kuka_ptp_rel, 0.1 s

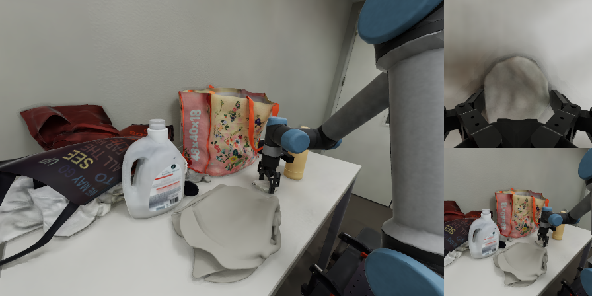R joints -205 -69 117 -138 -90 87, 523 -92 12, 0 0 -100, -93 37 0, 85. Camera 116 493 400, 74 -59 -31, -60 -80 7

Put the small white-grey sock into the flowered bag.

PTP_REL {A1 -0.01, A2 0.10, A3 -0.02, A4 -0.04, A5 0.00, A6 0.04}
GRIP(44.6)
